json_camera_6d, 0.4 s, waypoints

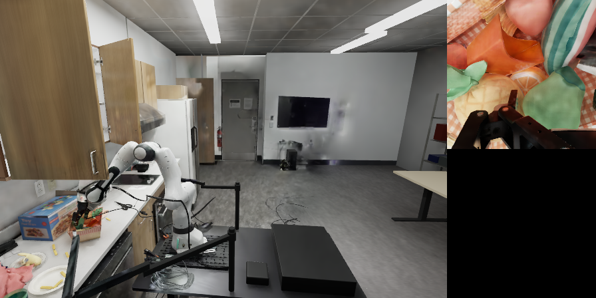R -926 470 1445, -30 92 25, -10 23 -97, 82. Camera 887, 0 -97 -23
{"arm": {"position": [-0.926, 0.470, 1.445], "rotation": [0.948, 0.317, -0.021, -0.097, 0.226, -0.969], "gripper": 0.082}}

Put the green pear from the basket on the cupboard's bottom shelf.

{"arm": {"position": [-0.932, 0.472, 1.446], "rotation": [0.948, 0.317, -0.024, -0.103, 0.236, -0.966], "gripper": 0.083}}
